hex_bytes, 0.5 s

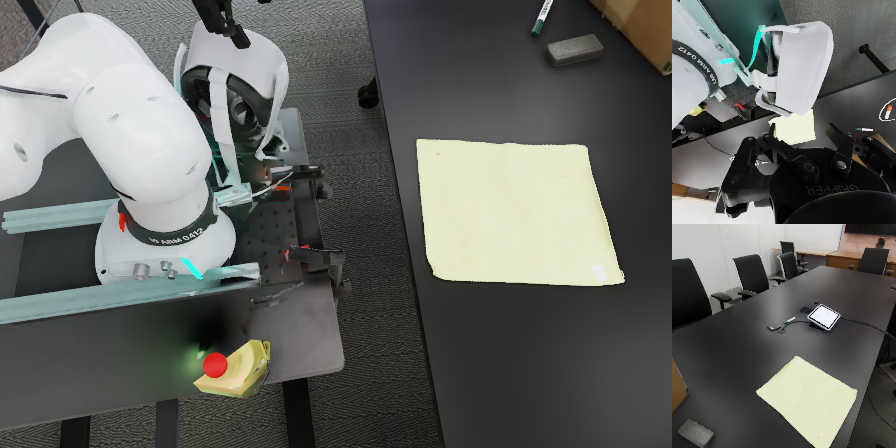R -114 571 618, 33 93 -12, 29 2 96, 82. Camera 955, 0 89 46, 100 -1 0

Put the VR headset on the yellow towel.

9B57EC7D07FA7E083800A
